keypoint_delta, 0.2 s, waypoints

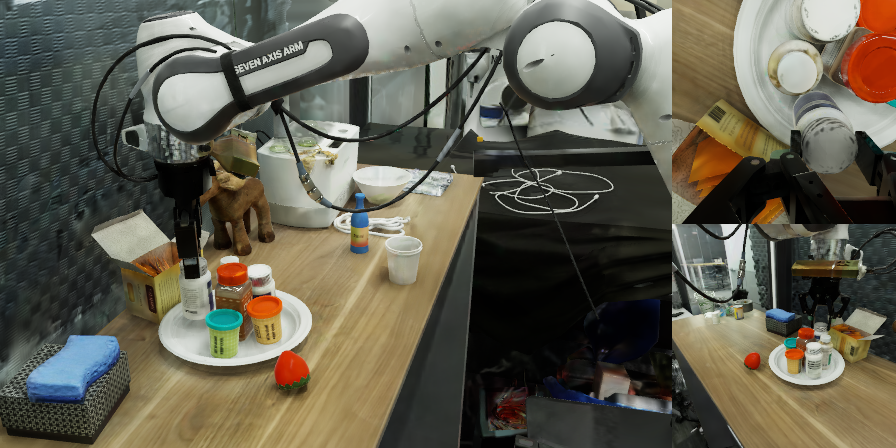R -204 463 919, 2 100 0, 14 0 -99, 39. Camera 569, 0 40 92, 100 0 0

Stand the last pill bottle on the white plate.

R510521498507500464495500541
